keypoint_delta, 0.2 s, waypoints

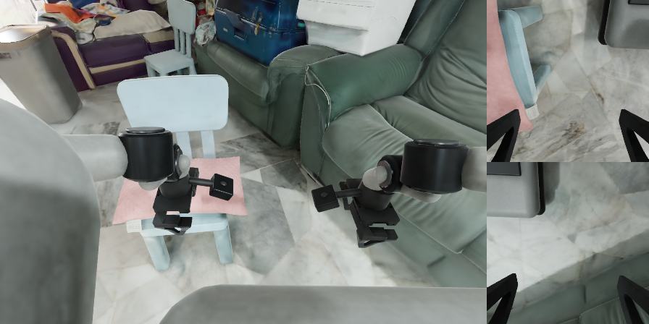R 239 456 278, 0 100 -1, 0 1 100, 89. L -133 441 299, -4 100 3, 2 3 -100, 89. Base. Camera 1005, 0 69 72, 100 0 0

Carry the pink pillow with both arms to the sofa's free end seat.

R500500500500500500500500500 B504509499
